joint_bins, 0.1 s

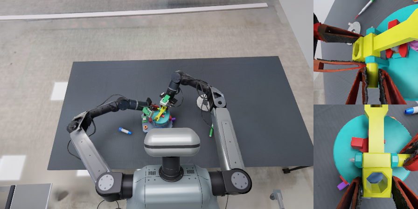R joints 35 174 -119 31 -87 -93, 442 1 176, -50 34 -80, 57 82 -1, 28. L joints -25 138 -74 -21 31 101, 443 49 179, 4 -85 -52, -58 41 -71, 12. Camera 23 44 1189, 40 1 -92, -3 -100 -2

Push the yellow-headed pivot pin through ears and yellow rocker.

128 128 129 128 129 129 120 128 128 128 128 128 128 0
